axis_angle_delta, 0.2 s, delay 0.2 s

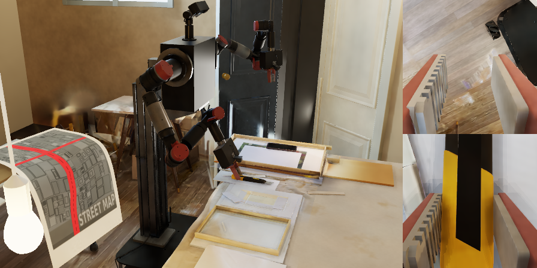R 353 -201 21, 50 -1 -87, -1 -100 0, 26. L 349 459 307, 7 -5 -100, -49 -87 0, 25. Base. Head 0 58. Camera 797 -1902 853, -32 88 -34, 94 34 0

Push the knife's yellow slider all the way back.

right position: 0.2 1.5 3.3; rotation: -0.69 0.23 0.68 6.2; gripper: 0.0
left position: 0.0 0.0 0.0; gripper: 2.4
base: 0.0 0.0 -0.1
